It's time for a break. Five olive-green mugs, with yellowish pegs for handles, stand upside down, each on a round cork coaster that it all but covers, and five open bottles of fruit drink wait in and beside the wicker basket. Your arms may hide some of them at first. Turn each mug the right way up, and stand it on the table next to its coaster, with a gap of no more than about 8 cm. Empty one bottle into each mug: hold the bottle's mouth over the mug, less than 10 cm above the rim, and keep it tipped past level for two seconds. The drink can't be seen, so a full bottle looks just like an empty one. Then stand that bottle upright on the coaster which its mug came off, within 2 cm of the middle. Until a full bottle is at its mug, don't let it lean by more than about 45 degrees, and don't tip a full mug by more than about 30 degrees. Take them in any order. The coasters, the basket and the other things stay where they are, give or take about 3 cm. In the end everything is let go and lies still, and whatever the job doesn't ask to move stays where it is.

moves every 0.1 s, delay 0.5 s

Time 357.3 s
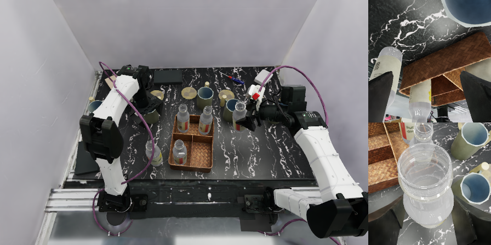C560 R554655352424548544543485589059 L461681359500600497565502576091

R527506539507498492490
R527508541507498492490
R524510543506497493490
R522510545507497494490
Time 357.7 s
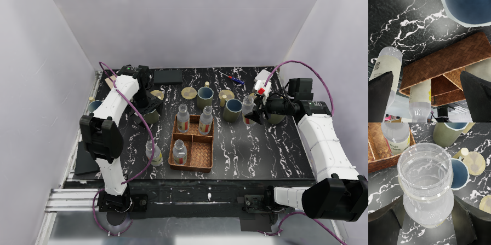C560 R564657361429553547543479588059 L461681359500600497565502576091

R518511547506495496490
R514511545506495498490
R510505536506495499490
R508502531506495501490
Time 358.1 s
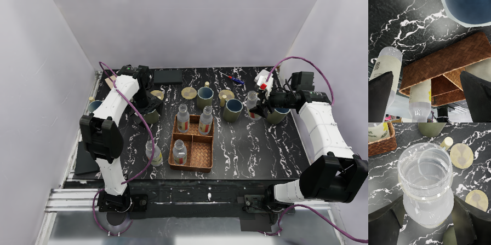C560 R571662371432556547541476588059 L461681359500600497565502576091

R506498527506495502490
R505495528507494503490
R503497524505494504490
R501497517504495504490
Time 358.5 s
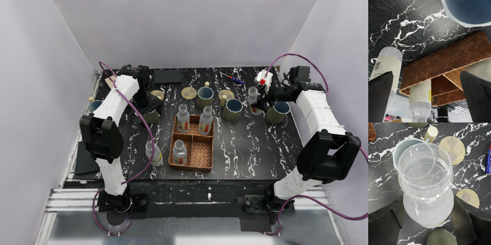C560 R576669382432558545538475589059 L461681359500600497565502576091

R501495513504496503490
R501493511503496503490
R503492512504496503490
R504493513503496504490
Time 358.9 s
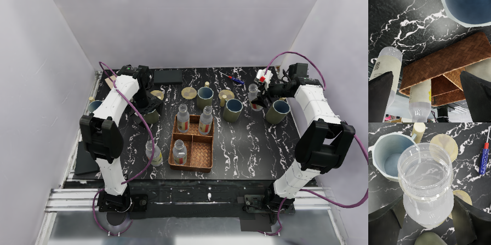C560 R578672389431557545536473589059 L461681359500600497565502576091

R504496511502497504490
R503496510502497504490
R500495508502497503490
R499493506503497503490
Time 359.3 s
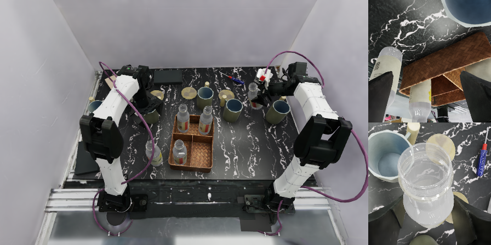C560 R579672391431557544535472590059 L461681359500600497565502576091

R498492505503497503490
R498492504503497503490
R498492504503497503490
R498492504503497503490
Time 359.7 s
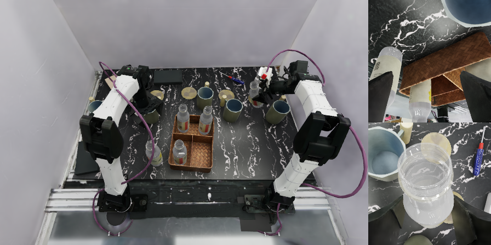C560 R581673393430557544535473590059 L461681359500600497565502576091

R498493504502497503490
R499496502501498502490
hold
R499501499
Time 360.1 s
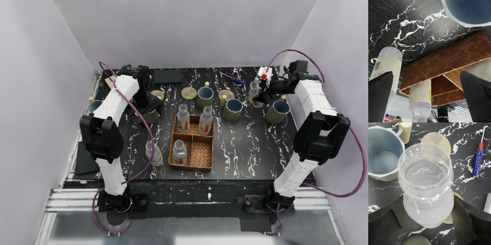C560 R581673394430556544534473590059 L461681359500600497565502576091

hold
hold
hold
hold
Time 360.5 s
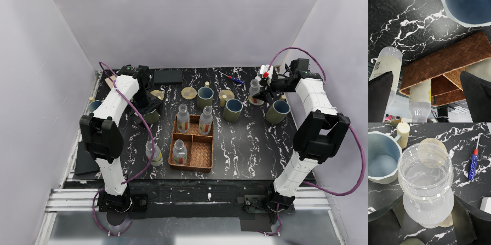C560 R580671395428554543533471590059 L461681359500600497565502576091

R499507500503501494490
R497513499505501487490
R495519498508501480490
R496520496511501474490
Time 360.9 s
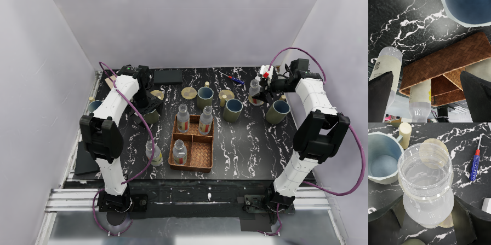C560 R580671395427554543533472590059 L461681359500600497565502576091

R497507499515501470490
R504497504518501469490
R511490508520502468490
R515489508519503468490
R516490506518503467490
R515488506517504467490
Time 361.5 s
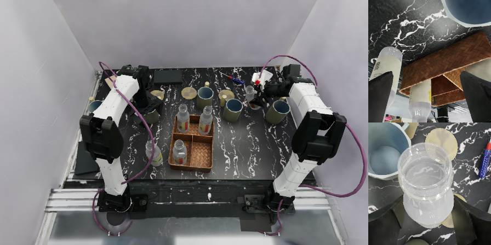C560 R577681392435563542526467591059 L461681359500600497565502576091

R514486506518504467490
R515484506518504467490
R516482506519504467490
R517480506519504467490
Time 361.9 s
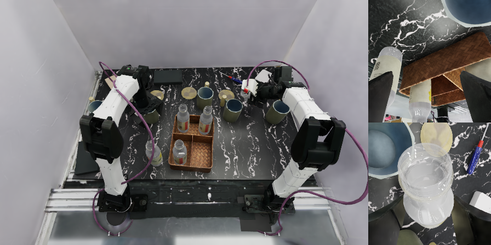C560 R577681393450571549514450586059 L461681359500600497565502576091

R516477506520504467490
R516474506520505467490
R515471506521505467490
R515469506521505467490
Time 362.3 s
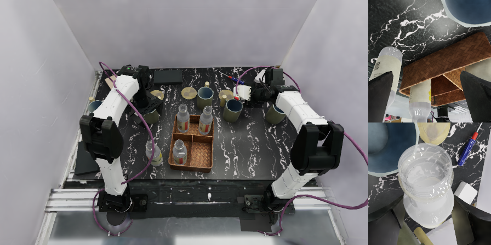C560 R576681393468577555498441581059 L461681359500600497565502576091

R515467505521506468490
R515465504522506468490
R514464503521506470490
R514464502521506473490
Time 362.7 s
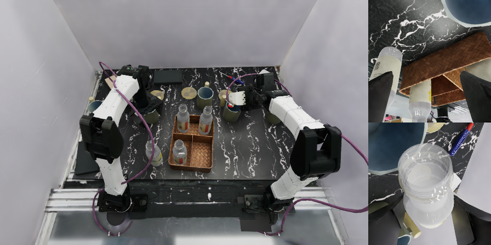C560 R576680393485577562480436574059 L461681359500600497565502576091

R515466502518507480490
R516468501516508486490
R516470500514508490490
R515473499512508493490
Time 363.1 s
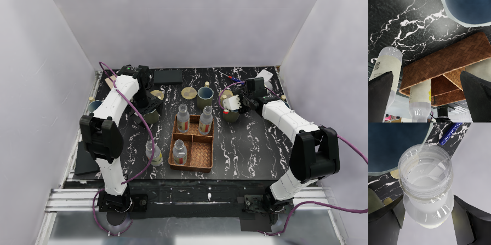C560 R575679393501571570462436566059 L461681359500600497565502576091

R513475497511507494490
R512476497510507495490
R511478497510506495490
R509482500508506496490
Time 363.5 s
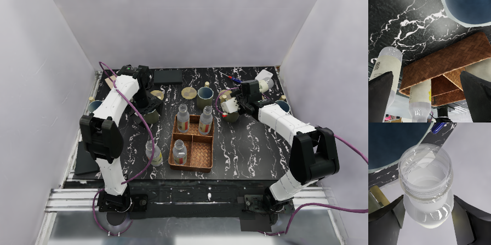C560 R575676394509566574453437562059 L461681359500600497565502576091

R508490501505505497490
R506498501502504497490
R504502500
R502504500
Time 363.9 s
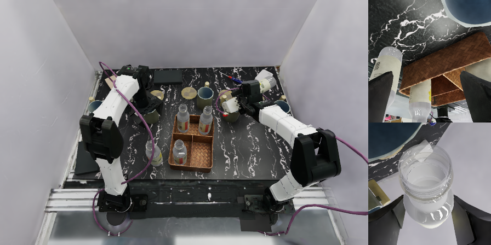C560 R577673393512562578453435559059 L461681359500600497565502576091

R500505500
R499506500
R499506500
R499506500
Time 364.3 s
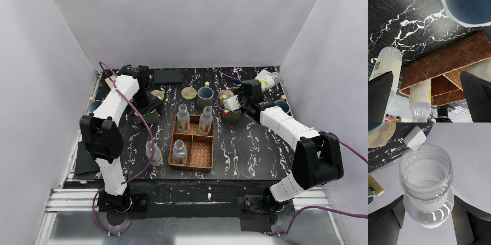C560 R579669394517557581454432557059 L461681359500600497565502576091

R499506500
R499506500
R499506500
R499506500
R499505500
R499504500
R499502499
R499501499
hold
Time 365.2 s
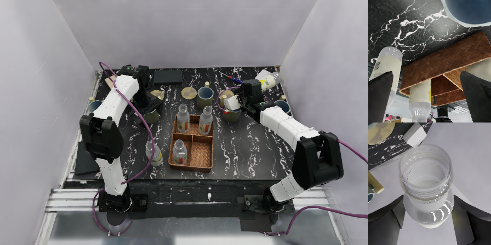C560 R579669394518557581454433558059 L461681359500600497565502576091

hold
R499501499502507512490
R499501499504515523490
R500500500507523534490
